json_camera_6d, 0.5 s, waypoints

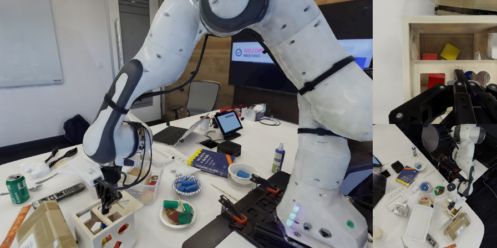R -264 280 659, -17 97 16, -76 -24 60, 0. Camera 635, 3 -94 -33
{"arm": {"position": [-0.264, 0.280, 0.659], "rotation": [-0.622, 0.024, -0.783, -0.764, -0.235, 0.600], "gripper": 0.000}}

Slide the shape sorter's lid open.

{"arm": {"position": [-0.231, 0.280, 0.684], "rotation": [-0.624, 0.040, -0.780, -0.766, -0.232, 0.600], "gripper": 0.000}}
